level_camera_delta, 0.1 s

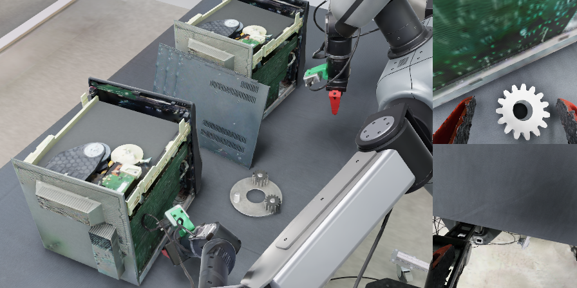R 327 842 1083, 11 99 -8, 30 4 95, 93. L -92 985 716, -44 73 52, 78 1 63, 62. Camera 1015, 0 68 73, 100 0 0

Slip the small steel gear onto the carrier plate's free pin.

L501503502501499499499
